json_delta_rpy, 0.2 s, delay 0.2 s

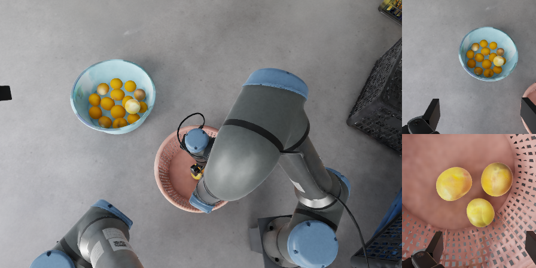R 317 -119 176, -5 -19 -98, 62 -78 12, 88. L 377 380 777, 48 0 -88, -1 -100 -1, 88. Camera 71 -5 1323, 31 -8 -95, -11 -99 5

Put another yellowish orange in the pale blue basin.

{"right": {"position": {"x": -0.2, "y": 0.5, "z": -1.4}, "rotation": {"roll": 0.1, "pitch": 0.0, "yaw": 0.2}}}
